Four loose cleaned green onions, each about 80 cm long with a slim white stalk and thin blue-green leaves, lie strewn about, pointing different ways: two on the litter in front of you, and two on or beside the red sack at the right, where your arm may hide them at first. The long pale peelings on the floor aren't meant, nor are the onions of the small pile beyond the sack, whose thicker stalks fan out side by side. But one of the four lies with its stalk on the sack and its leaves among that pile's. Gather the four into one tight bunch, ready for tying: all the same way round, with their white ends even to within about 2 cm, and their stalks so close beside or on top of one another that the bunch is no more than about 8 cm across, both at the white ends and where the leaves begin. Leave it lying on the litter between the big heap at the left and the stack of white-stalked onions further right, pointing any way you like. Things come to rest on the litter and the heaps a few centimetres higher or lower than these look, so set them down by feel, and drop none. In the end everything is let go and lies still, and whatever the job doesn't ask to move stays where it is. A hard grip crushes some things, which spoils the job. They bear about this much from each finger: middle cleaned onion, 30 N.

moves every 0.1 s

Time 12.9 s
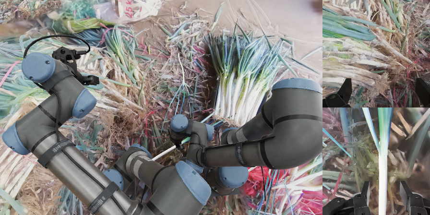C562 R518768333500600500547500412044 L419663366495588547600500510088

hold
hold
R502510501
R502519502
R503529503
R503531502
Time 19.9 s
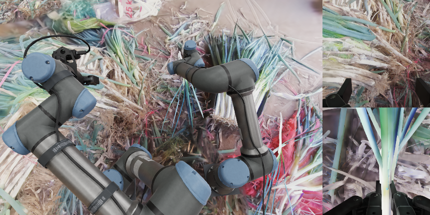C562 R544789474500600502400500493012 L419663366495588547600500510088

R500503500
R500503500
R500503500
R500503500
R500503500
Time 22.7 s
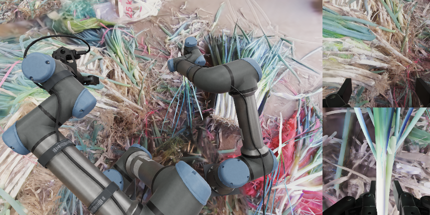C562 R545779473500600502400500493026 L419663366495588547600500510088

R525448466500502500518
R535461451500504500518
R544476438499505500518
R545480439499505500507
R547485438499505500500
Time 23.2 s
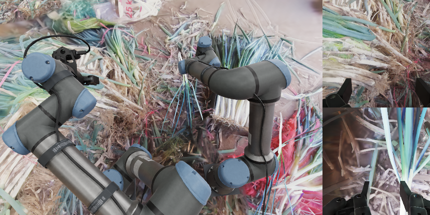C562 R562763450500600501400500499044 L419663366495588547600500510088

R548485439500505500500
R549486439500506500500
R550485440499506500500
R551486440499506500500
R551487441499506500500
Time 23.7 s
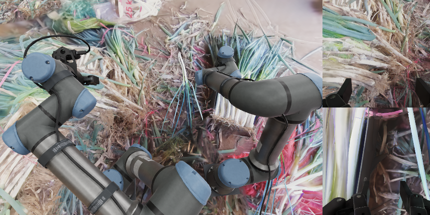C562 R585756423500600501400500508045 L419663366495588547600500510088

R553490441500506500500
R553492442500507500500
R555496442500506500500
R555499443499506500500
R556504444499506500500
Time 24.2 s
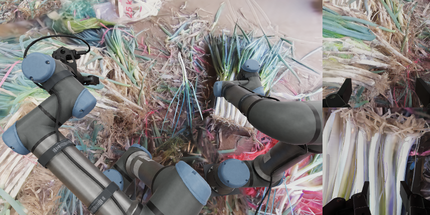C562 R610753397500600500402500518045 L419663366495588547600500510088

R556506444500506500500
R556509444500506500500
R557509444500505500500
R557511445500505500500
R557511445500505500500
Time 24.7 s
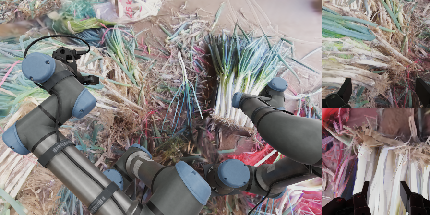C562 R636757372500600501404500527045 L419663366495588547600500510088

R556511445500506500500
R556510445499506500500
R556510444499505500500
R557508444499505501500
R557507445500505500500
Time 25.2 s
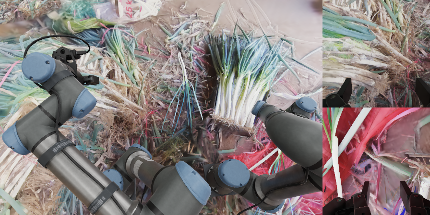C562 R662761348500600500406500535045 L419663366495588547600500510088

R557507445500505500500
R551515449500504500500
R547521454500503500500
R527531473
R512534488
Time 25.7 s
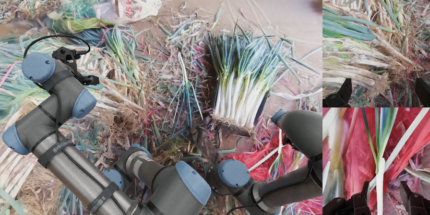C562 R681769329500600501408500540045 L419663366495588547600500510088

R500524499
R499511499
R499502499
R499502499
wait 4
R500510497
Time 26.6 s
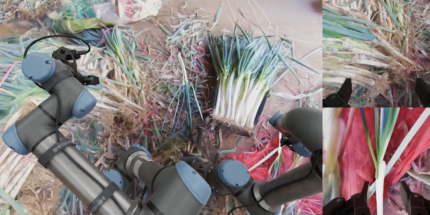C562 R681774329500600500408500540045 L419663366495588547600500510088

R500521495
R500533493
R500537493
R500534495
R500528497
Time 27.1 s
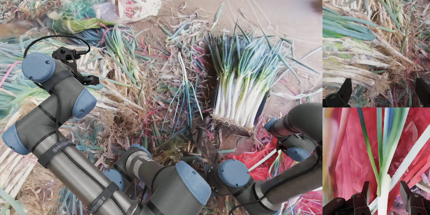C562 R681787326500600500408500540045 L419663366495588547600500510088

R500518499
R500513499
R500507500500499500460
R500506500500499500460
R500503500500500500460
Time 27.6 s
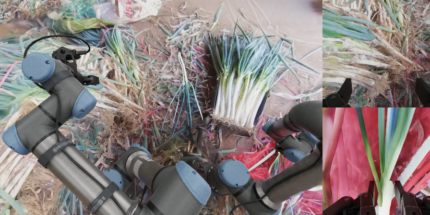C562 R681792326500600500408500539027 L419663366495588547600500510088

R499502500500500500470
R500500500500500500477
R500500500500500500477
R500500500500500501477
hold
